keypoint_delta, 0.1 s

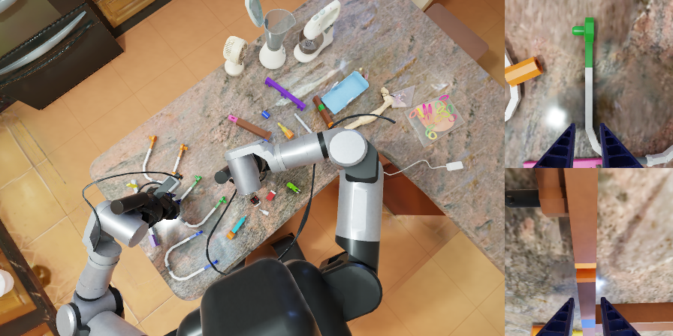R 25 919 215, 16 94 31, -89 0 47, 24. L -259 896 50, 25 92 29, 77 0 -64, 23. Camera 960, 0 99 17, 100 0 0

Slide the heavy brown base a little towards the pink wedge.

R501507501504500498496500502 L500500500497500503504499497
